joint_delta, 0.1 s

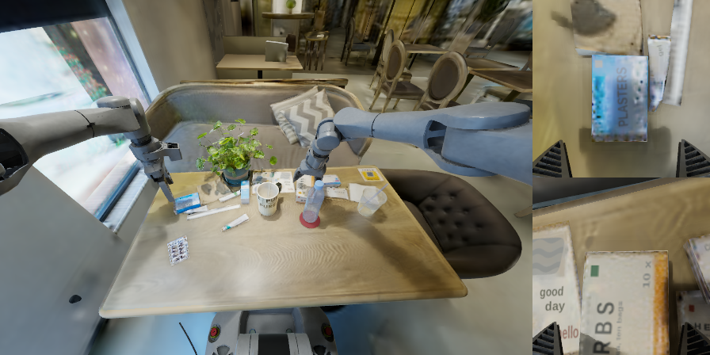R joints 30 -30 -105 -60 143 -34 -44, 660 -169 59, 28 3 -96, -17 -98 -8, 101. L joints -24 58 87 -75 -5 39 -74, 558 413 119, 0 0 -100, -92 -39 0, 93. Base. Camera 58 23 685, 71 0 -70, -1 -100 0

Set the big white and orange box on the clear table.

R496504499508496500506501 L500500500500500500500502 B500500500
